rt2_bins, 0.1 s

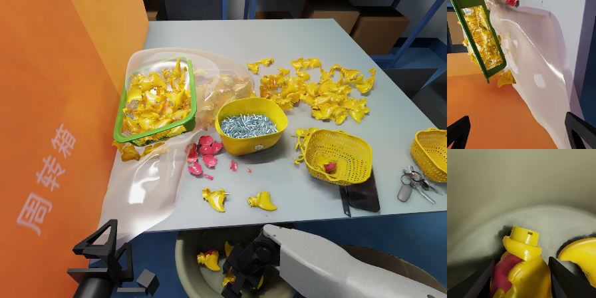R 390 -13 -167, -29 39 -87, 62 77 14, 49. L 454 242 78, 95 -1 -32, -32 -1 -95, 89. Camera 360 26 537, 58 -2 -82, -1 -100 1

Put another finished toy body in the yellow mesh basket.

0 128 130 129 136 128 128 147 128 128 128 128 128 128 2
